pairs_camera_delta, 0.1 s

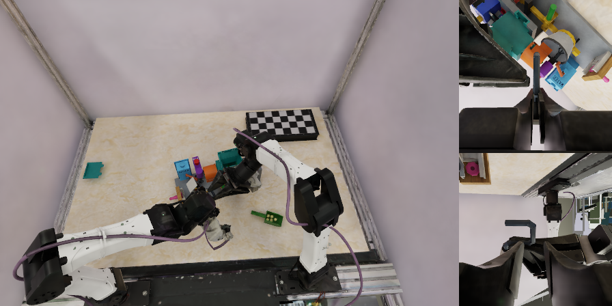R -47 129 865, -64 69 34, 47 70 -54, 32. L -87 126 866, 32 -18 93, -63 69 35, 8. Camera 983, 0 -56 -83

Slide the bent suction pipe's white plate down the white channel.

R: position x=+16 y=-14 z=-3 rotation rx=-0.7 ry=+0.8 rz=+0.4 grip=+1 | L: rotation rx=+0.1 ry=+0.0 rz=-0.1 grip=-8
